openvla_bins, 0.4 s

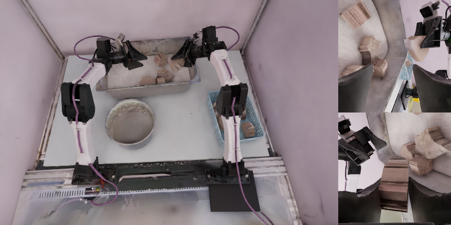R 33 -258 981, -83 -3 56, 47 49 73, 41. L -136 -262 999, 86 -27 43, 38 -23 -90, 73. Camera 966, 1 -46 -89

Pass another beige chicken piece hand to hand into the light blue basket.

161 146 117 141 165 106 93 134 127 149 171 94 150 222
